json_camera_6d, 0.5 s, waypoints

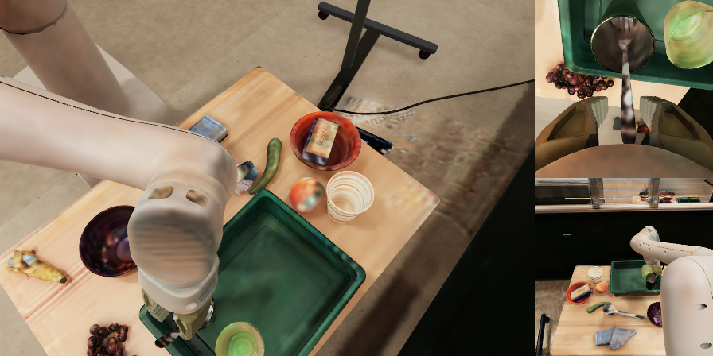R -137 211 502, -20 71 67, 85 47 -24, 69. Camera 719, 0 -46 -89
{"arm": {"position": [-0.137, 0.211, 0.502], "rotation": [0.487, -0.522, 0.701, 0.851, 0.466, -0.244], "gripper": 0.069}}

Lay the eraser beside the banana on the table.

{"arm": {"position": [-0.127, 0.187, 0.490], "rotation": [0.477, -0.537, 0.695, 0.857, 0.461, -0.231], "gripper": 0.074}}
